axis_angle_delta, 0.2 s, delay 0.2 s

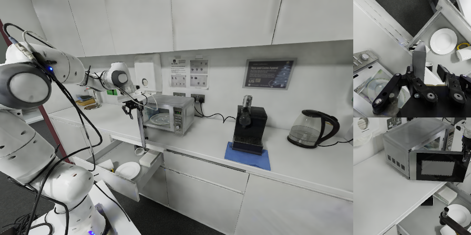R 453 202 239, 13 -9 -99, -85 51 -16, 58. Camera 43 -552 594, 66 63 -41, 68 -74 -4

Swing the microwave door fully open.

position: -10.2 9.2 0.0; rotation: 0.11 0.06 -0.99 24.4; gripper: 5.8
